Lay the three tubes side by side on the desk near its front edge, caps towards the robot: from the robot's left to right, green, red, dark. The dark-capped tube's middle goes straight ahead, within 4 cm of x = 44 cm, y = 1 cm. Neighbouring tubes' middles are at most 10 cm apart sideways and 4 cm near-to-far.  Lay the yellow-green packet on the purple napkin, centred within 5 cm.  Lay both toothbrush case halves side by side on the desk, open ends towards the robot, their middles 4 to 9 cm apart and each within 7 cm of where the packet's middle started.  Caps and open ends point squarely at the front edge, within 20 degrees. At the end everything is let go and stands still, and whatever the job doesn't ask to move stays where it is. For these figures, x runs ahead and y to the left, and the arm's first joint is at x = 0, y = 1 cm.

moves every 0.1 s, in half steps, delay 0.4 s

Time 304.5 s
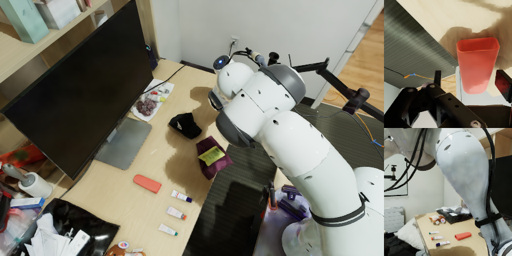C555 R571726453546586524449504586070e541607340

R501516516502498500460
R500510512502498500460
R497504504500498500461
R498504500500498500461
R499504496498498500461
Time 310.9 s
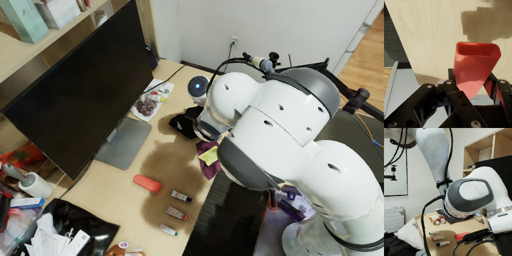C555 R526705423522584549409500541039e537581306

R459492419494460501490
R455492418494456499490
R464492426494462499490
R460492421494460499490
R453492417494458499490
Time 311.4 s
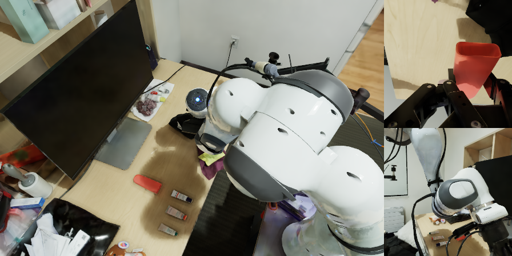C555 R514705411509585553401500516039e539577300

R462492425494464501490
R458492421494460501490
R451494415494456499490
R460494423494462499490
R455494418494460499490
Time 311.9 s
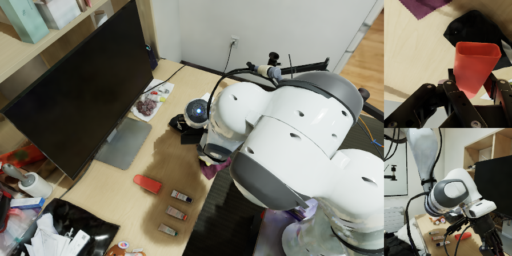C555 R505705402498585553400501494039e540575297

R449494415496456499490
R460494425496462501490
R456494422496460499490
R453494419496456499490
R461494427496462499490
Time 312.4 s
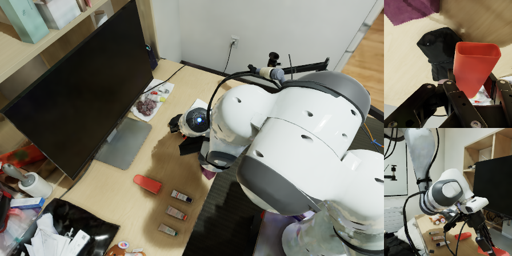C555 R495705392486585551404501471039e542573295

R457492426496460499490
R454492424496456499490
R462490435496462499490
R457490437496460499490
R450490435498458500490
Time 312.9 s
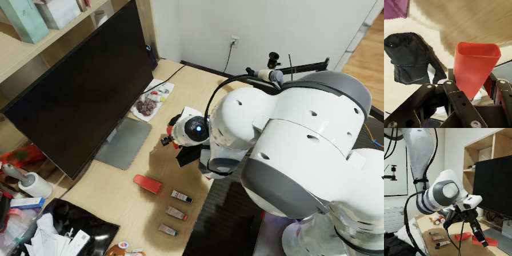C555 R483705380473585545415501447039e543572295

R454490444498462502490
R453506446500460502490
R452522444500456500490
R462526454500462500490
R470552466502460500490
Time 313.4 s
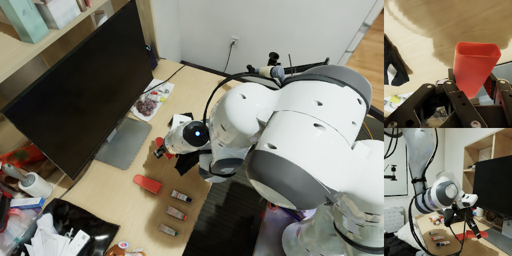C555 R473706368464586536430500428039e544572298

R476568477502458500490
R483572482502462498490e463554556
R487574491500466498490e468554561
R489562496502470500490
R490550498502476502490
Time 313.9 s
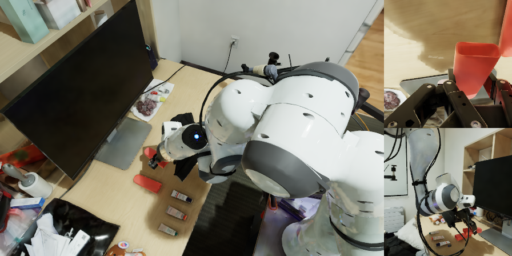C555 R466709360456586527447499415039e543574303

R491542496502478502490e486536540
R491530492502482500490e495524534
R491524494502488500490
R494518499502492502490
R494518497
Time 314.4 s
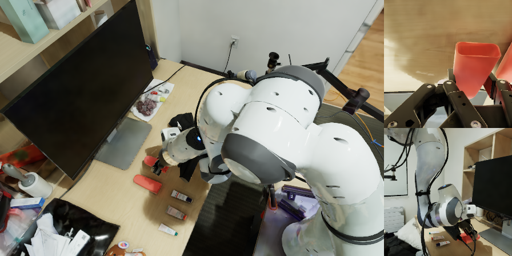C555 R465722359453586519463500407039e537583311

R494520497
R494518497
R499514496
R501508494e504502509
R501504494502498500516e507498507
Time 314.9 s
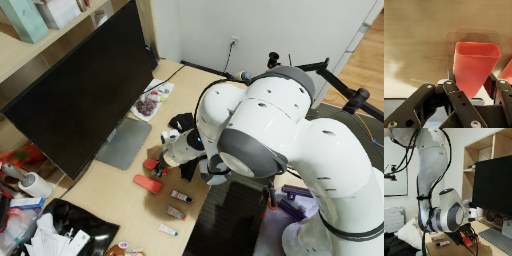C555 R465725359452586516467500406039e536586315

R503502493502498500516
R509502494502498498516
R509502494500498498509
R510502492
R510502492
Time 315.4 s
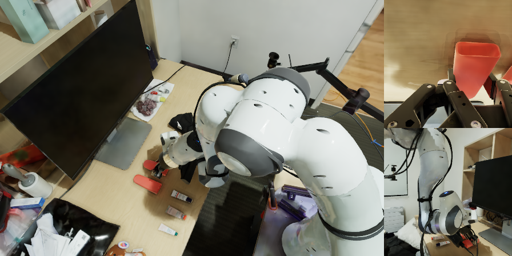C555 R464727359451586516467499405042e535588316

R511500494
R509498496
R505496497
R502494498
R500492500
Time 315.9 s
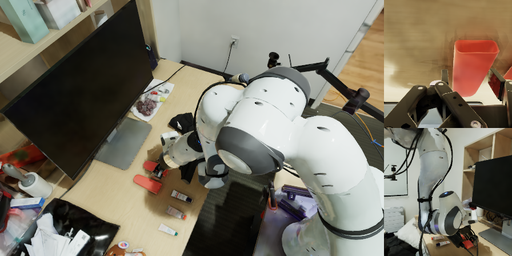C555 R465728358451586516468500405055e536588317

R502492500
R502494500
hold
hold
hold
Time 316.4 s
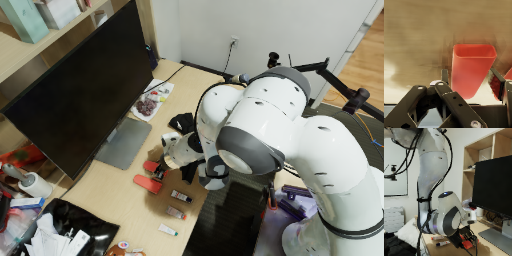C555 R465728358451586516468500405055e536588317

hold
hold
R504482499
R511462496
R520432492499500494506
R531408488496500489506
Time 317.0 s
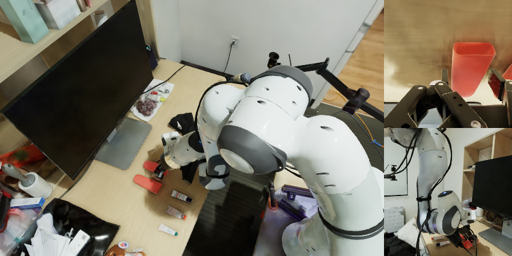C555 R465727358452586516468500405055e538586317

R544382482494500480517
R547388487494504480512
R550396494496504481510e674418538
R544420494497502483500e635442520
R543424486496500481512e618448499
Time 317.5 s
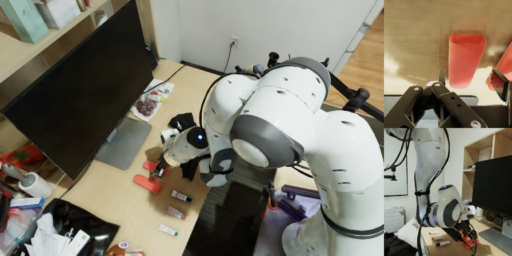C555 R467719355456589514469499405063e547579318

R542436482493500482512
R543430476493500482509
R539440477495500485500
R540432481495502485500
R536442485497502485500
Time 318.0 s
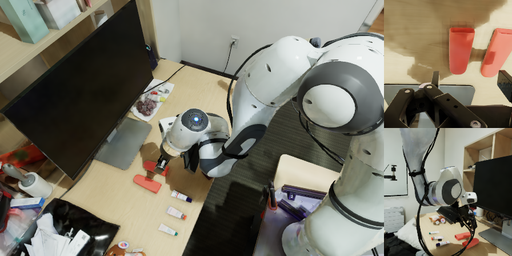C555 R473705355465593512468501405080e568567322

R530436494498502487500
R529440496500504488500
R518454503502504492500
R520452504500504490500
R511450506500504492500
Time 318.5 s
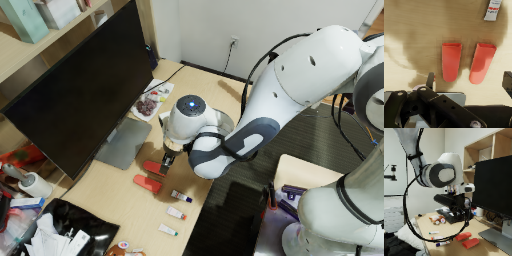C555 R482694348479598505470499405085e581560313

R512426502496504487500
R507414503495506485500
R499402504493508482500
R481412513495508495500
R469430521499508504500
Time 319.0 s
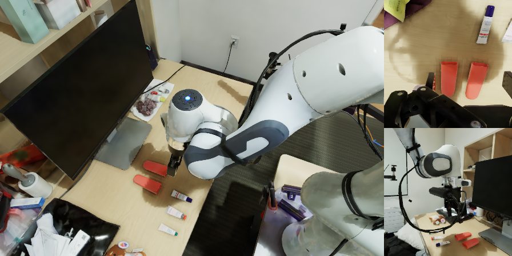C555 R492689344493600503471501404085e585556305

R464446526502508511500
R464456526504508511500
R464458526506508511500
R462458527506508513500
R467464522504506511500
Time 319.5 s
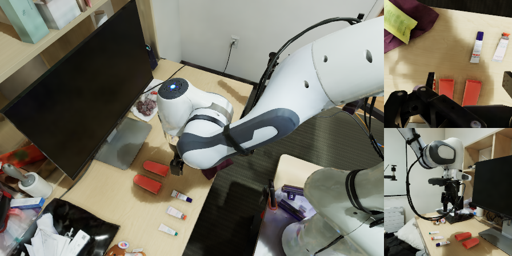C555 R496682341506600498471500404085e590556306

R479476514500504508500
R489488506
hold
R502504500
R504506501
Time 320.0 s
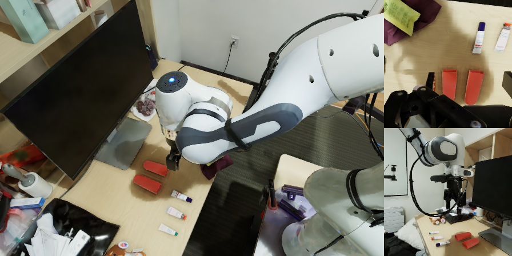C555 R493678344502600500469501405085e591556307

R504506501
R502506500
R502504498
R500504498
R500504498
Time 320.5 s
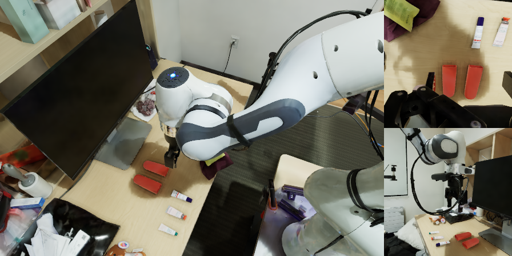C555 R492676345500600500468500405085e592557308

R498504498
R498504498
hold
hold
hold
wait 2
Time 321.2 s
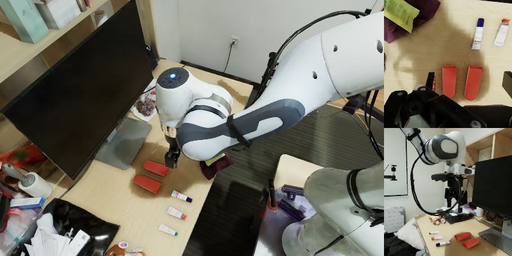C555 R492677344501600500468500405085e592557308

hold
hold
hold
hold
hold
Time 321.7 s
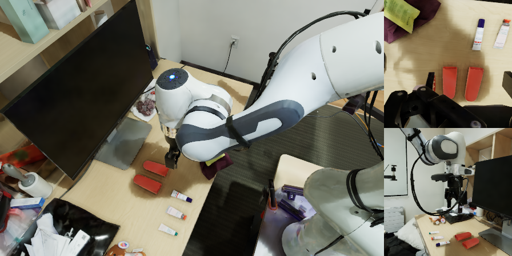C555 R492677345501600500468500405085e592557308

hold
hold
hold
hold
hold
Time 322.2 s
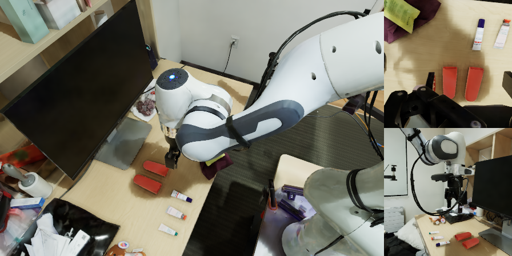C555 R492677345501600500468500405085e592557308

hold
hold
hold
hold
hold
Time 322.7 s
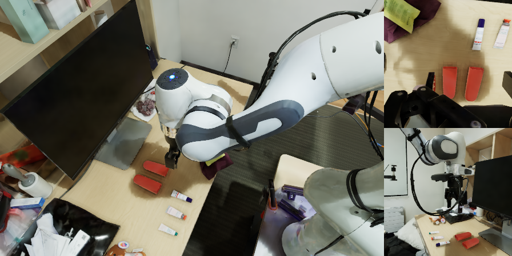C555 R492677345501600500468500405085e592557308

done
